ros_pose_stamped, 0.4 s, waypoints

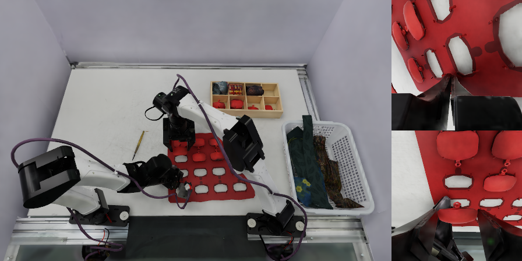R 247 45 79, -1 0 -100, 12 -99 0, 53. L 186 62 17, 41 -57 -71, -72 28 -64, 0. Camera -184 -25 944, 51 1 -86, 5 -100 1
right_pose: {position: {x: 0.2467, y: 0.0447, z: 0.0792}, orientation: {x: 0.998, y: 0.058, z: -0.003, w: 0.001}}
right_gripper: {position: 0.0528}
left_pose: {position: {x: 0.1865, y: 0.0619, z: 0.0172}, orientation: {x: -0.465, y: 0.799, z: -0.379, w: 0.037}}
left_gripper: {position: 0.0000}

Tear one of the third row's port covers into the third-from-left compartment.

right_pose: {position: {x: 0.2490, y: 0.0388, z: 0.0792}, orientation: {x: 0.998, y: 0.061, z: -0.004, w: 0.001}}
right_gripper: {position: 0.0400}
left_pose: {position: {x: 0.1746, y: 0.0786, z: -0.0047}, orientation: {x: -0.476, y: 0.815, z: -0.330, w: 0.031}}
